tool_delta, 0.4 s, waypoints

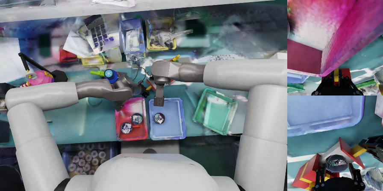R 57 805 313, 3 97 26, -99 0 11, 65. L -15 816 256, 33 91 25, -61 0 79, 12. Camera 855, -3 96 27, 100 4 0

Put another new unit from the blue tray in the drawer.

R495496457498503505501 L510500502500503500488
